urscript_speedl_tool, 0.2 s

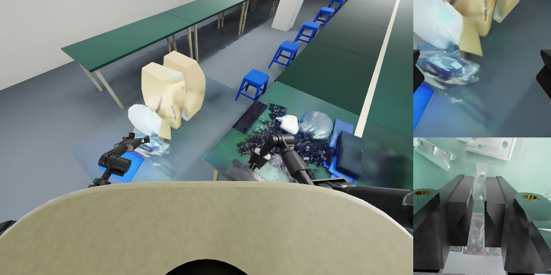R 318 923 355, -1 100 -1, 81 0 -59, 8. L -417 749 487, -3 66 75, 100 3 1, 78. Base. Camera 935, 0 84 54, 100 0 0

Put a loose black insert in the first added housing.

speedl(in_tool([-0.003, -0.005, -0.032, 0.01, 0.00, -0.01]), a=5) # right
rq_move(244) # right
speedl(in_tool([0.000, 0.000, 0.000, 0.00, 0.00, 0.00]), a=5) # left
rq_move(0) # left
set_base([0.000, 0.000, 0.00])
